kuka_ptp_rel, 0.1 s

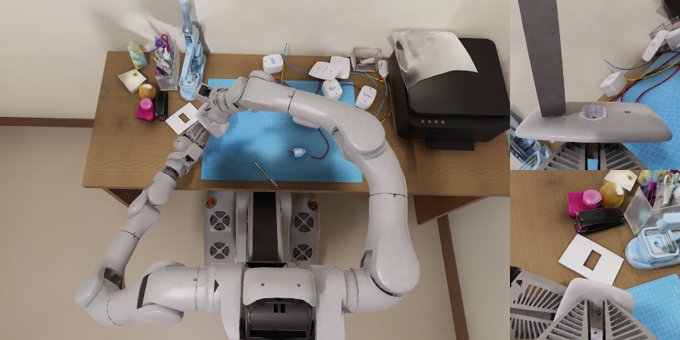R joints 9 -5 -95 -74 82 -56 3, 584 208 171, 31 42 -85, 93 -33 17, 14. L joints 104 51 9 -105 -7 -11 -2, 584 207 107, 88 -45 -16, -45 -68 -57, 12. Camera -15 55 1252, 34 -1 -94, 1 -100 2

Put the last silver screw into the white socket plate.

R: GRIP(19.0)
L: GRIP(0.0)
